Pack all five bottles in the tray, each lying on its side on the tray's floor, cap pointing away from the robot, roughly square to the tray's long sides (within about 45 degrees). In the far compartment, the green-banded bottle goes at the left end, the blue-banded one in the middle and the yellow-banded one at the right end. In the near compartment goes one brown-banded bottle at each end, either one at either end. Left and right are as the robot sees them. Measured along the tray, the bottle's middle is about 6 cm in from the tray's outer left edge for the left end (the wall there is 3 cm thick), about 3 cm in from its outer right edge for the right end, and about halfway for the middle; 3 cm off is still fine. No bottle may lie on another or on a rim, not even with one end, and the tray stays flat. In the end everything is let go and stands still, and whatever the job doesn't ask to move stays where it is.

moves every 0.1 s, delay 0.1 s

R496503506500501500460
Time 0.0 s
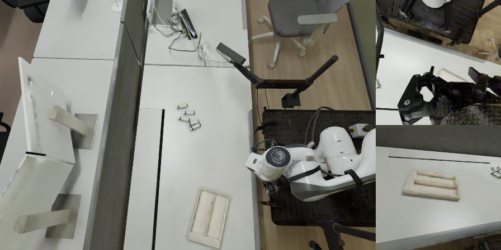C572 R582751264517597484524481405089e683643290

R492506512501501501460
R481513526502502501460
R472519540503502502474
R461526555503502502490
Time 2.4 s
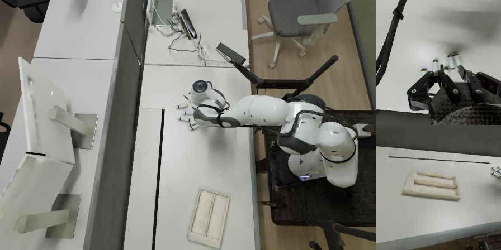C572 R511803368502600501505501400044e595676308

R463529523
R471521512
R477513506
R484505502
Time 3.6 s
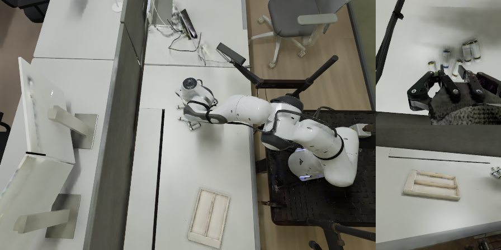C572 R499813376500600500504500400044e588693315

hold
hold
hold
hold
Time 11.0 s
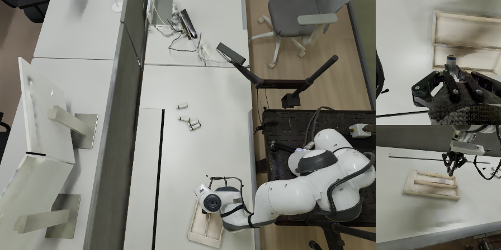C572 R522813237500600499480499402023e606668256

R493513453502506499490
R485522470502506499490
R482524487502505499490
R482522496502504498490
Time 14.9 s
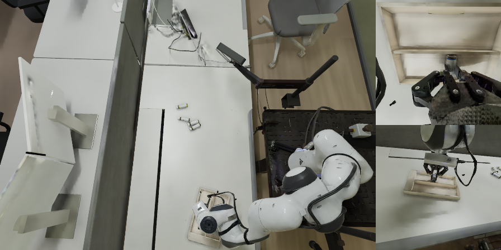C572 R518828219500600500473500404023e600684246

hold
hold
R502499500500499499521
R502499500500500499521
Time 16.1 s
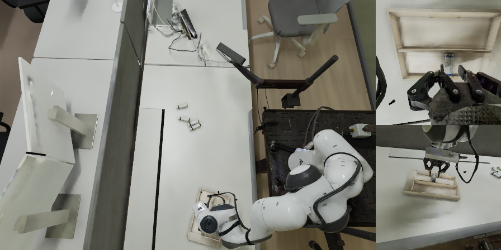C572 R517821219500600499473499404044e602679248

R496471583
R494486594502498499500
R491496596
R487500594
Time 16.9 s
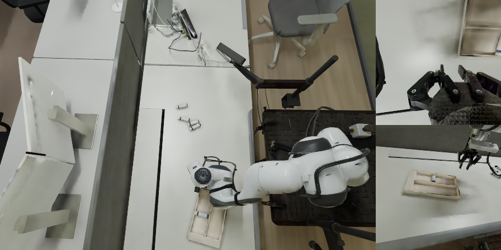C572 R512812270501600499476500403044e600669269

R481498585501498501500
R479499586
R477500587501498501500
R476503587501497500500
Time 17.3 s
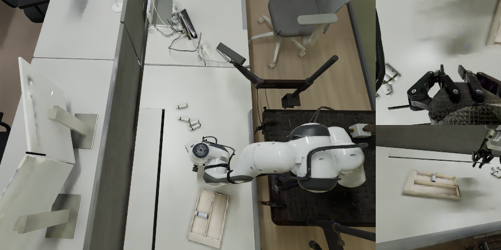C572 R510811297500600499478499402044e598669280

R475506588
R474508588
R473509589501498499500
R472509590501497499500
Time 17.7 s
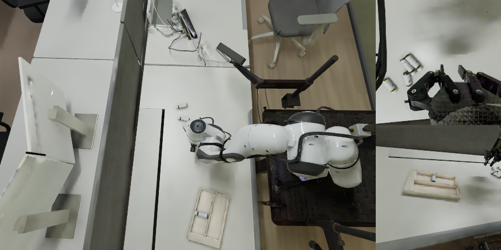C572 R506809323499600499480499402044e595672291

R472510590501497499500
R472510589
R470517579
R469523569501498498500
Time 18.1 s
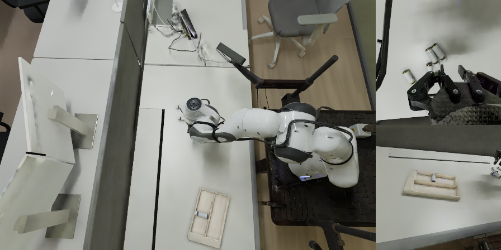C572 R502809349498600499482499402044e591680302

R468530549501498498500
R468534533501498498500
R472532518
R477527511
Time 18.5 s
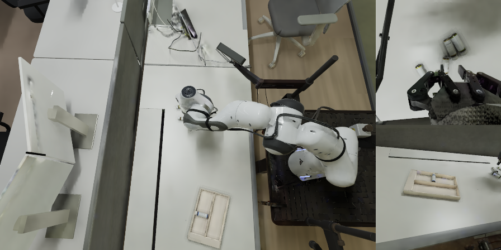C572 R496815364499600499483498402044e587691311

R483518507
R488510506
R492505506
R495504505
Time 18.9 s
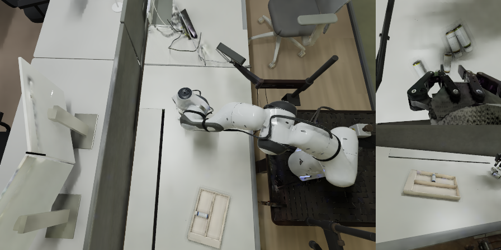C572 R492819365499600499484499401044e585699312

R496504505
R496505505
R495504504
R496503503
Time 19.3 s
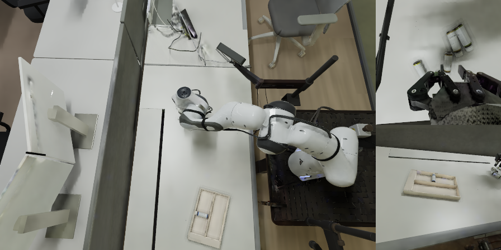C572 R492820366500600498484498401044e585700313

R498500502
hold
R501497500
R501497500
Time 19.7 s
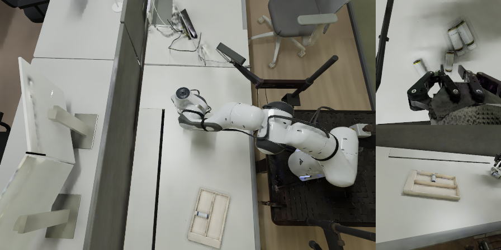C572 R491821366500600500484500401044e584702313

R502498499
R502499499
R502499499
R502499499
R502499499
R502499499
R502499499
R502499499
R502499499
R502499499
R502499499
R502499499
hold
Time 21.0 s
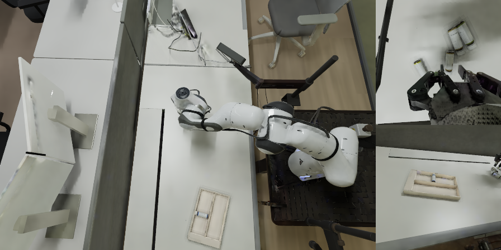C572 R491821366500600500484500401044e585702313

hold
hold
hold
hold
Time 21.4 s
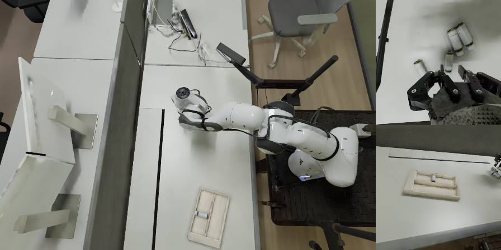C572 R491820366501600499484499401044e585702313

hold
R498512501
R497524502
R496530503
R495534504
R493529505
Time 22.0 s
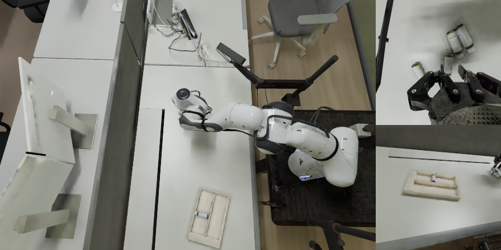C572 R493824365502600498484499401044e584703313

R492523506502499502500
R492513505502499503500
R493506504501500503500
R493503504
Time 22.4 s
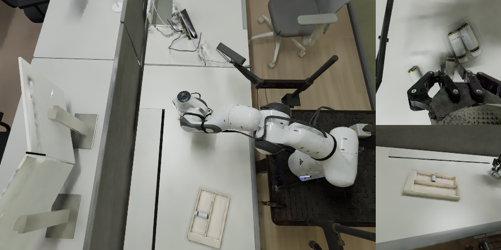C572 R493829365502600499484499401044e584706313

R495503503
R495503503
R495503503
R495503503
R495503503
R496503502
R497504502
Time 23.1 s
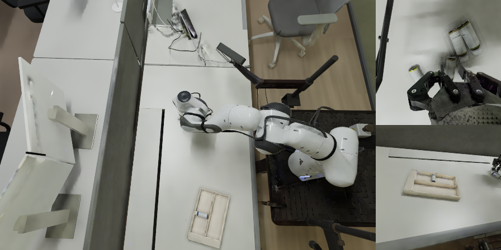C572 R493829366501600500483500401044e584706314

R497504501
R498504501
R497503500
R497501500
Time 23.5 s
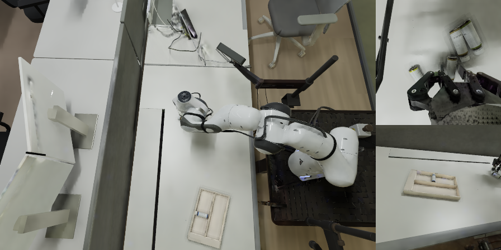C572 R493830366500600500483500401044e584707314

R497500500
R497499500
hold
hold
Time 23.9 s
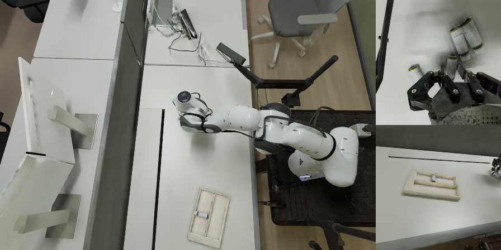C572 R492830366500600500484500401044e584707314

hold
hold
hold
hold
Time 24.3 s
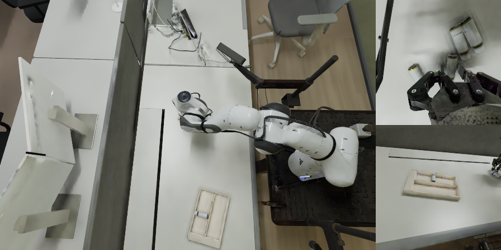C572 R491830366499600500483500401044e584707314

hold
R502500500500499499460
R502500500500499499460
R501499500500500499460
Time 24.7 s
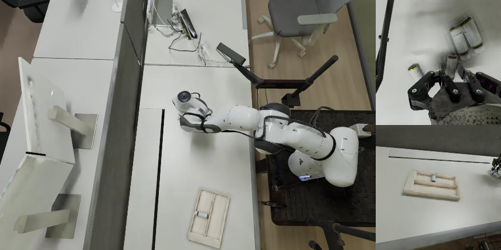C572 R491830366499600500484499401033e584707314

R501499500501500499475
R501499501501500500477
R500499501501500500477
R501491500501500500477
R502483500
R505463495
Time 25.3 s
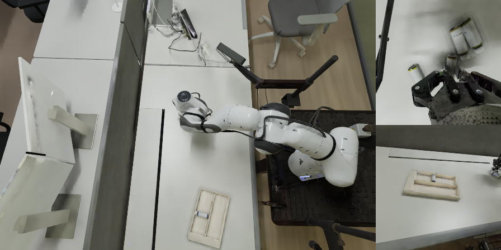C572 R492830366500600499484499401023e584707314

R509444489
R520441462500497499490
R531445436500495498490
R540462413500493497490
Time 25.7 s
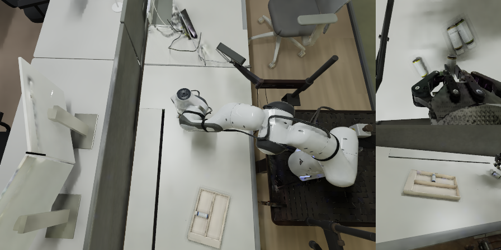C572 R490819364498600500485500401023e585699311

R545478401501491498490
R548489399501491499490
R549494401502491499490
R549495404502490499490
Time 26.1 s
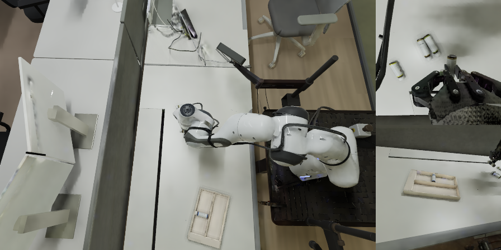C572 R497813336500600499495499400023e589682298

R546492407502490500490
R544490408502489500490
R543489409502489501490
R542489409502488501490
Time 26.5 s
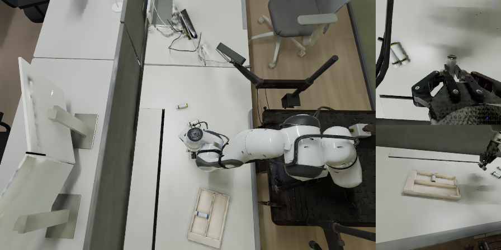C572 R506814307501600498507498400023e594673286

R541489410502488501490
R541490410502488501490
R540490411502488502490
R539490412502487502490
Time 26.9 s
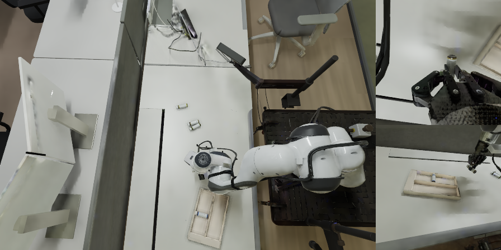C572 R515813279502600498520498402023e599667276

R538490413502487502490
R537490413502488502490
R536490413502488502490
R536491413502488502490
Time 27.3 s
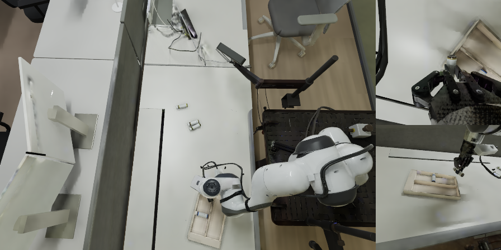C572 R524813250502600498534498406023e604665267

R535491414502488502490
R534492415501489502490
R531493415501490503490
R521500422501491502490
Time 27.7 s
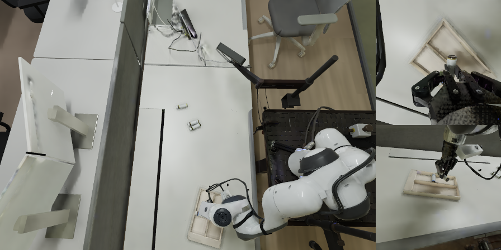C572 R533813223502600499545498411023e608665257

R513508430502492502490
R501519449502493501490
R491528466502494501490
R488528481502496501490
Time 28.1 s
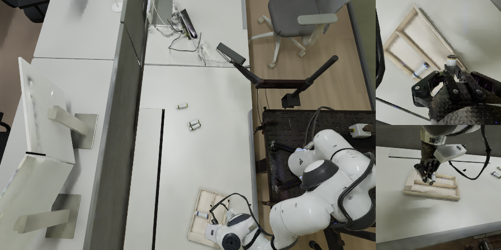C572 R538814202501600498554498416023e610668250

R488524490
R493514494
R496505496
R499498498
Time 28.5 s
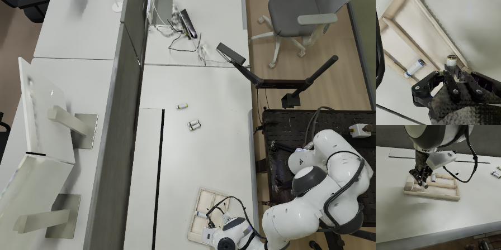C572 R535821198501600499555499417023e606675246

R500496499
R502496500
R502497501
R503497500
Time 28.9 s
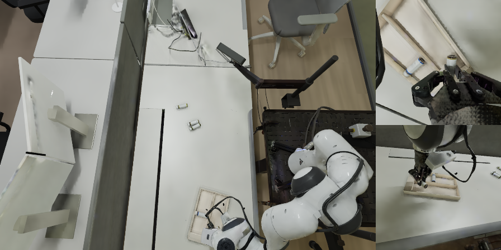C572 R534821198500600500556500417023e605676246

R504497500
R504497499
R503497500
R502497501
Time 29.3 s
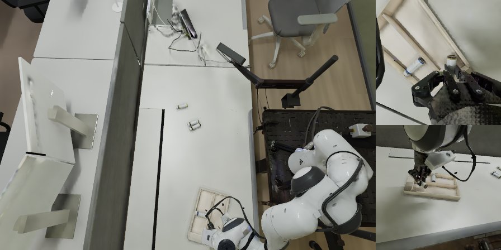C572 R534821198500600500556500417023e605676246

R502497502
R502498502
R503499502
R503499502
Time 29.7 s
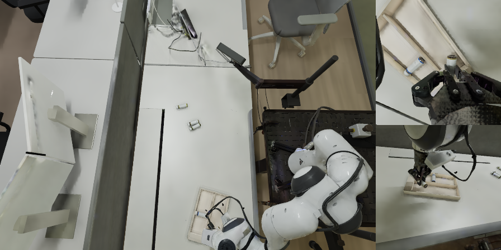C572 R534821198500600500556500417023e605675246

R502500501
hold
hold
hold
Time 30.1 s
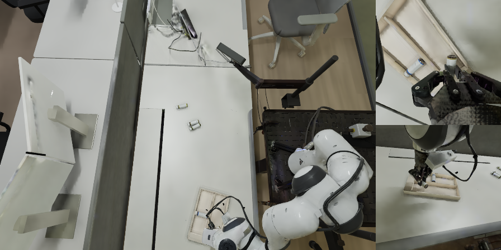C572 R535820198500600500556500417023e606675246

hold
R498511498
R496522497
R496526497
R495529496
R493526495499504501490
R492521494499508501490
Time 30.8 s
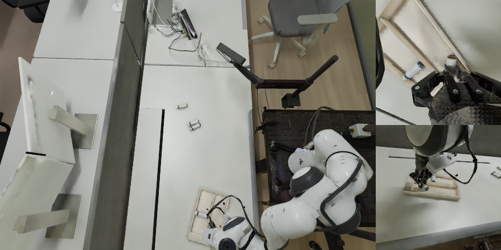C572 R536824199501600501556500417023e605677246

R492514493499516501490
R493509492499523501490
R493507492499519501490
R493507492499512501490
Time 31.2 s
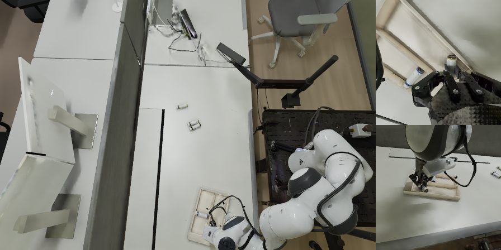C572 R536827199501600501542500409023e604678245

R493507492499505501490
R493507492499503501490
R493507493
R494507494
